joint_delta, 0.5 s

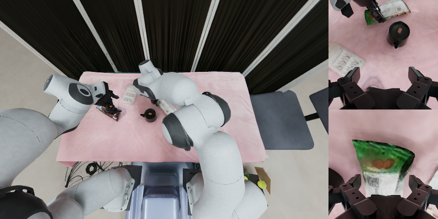R joints 26 49 5 -84 -10 107 -55, 539 22 22, -31 -31 -90, 70 -71 0, 85. L joints 30 -14 -16 -151 -43 132 69, 425 270 199, 17 -43 -89, -93 -36 0, 85. Camera 142 -28 851, 37 3 -93, 6 -100 -1

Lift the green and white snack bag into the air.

R501503499495498519503500 L500500500500500500500501
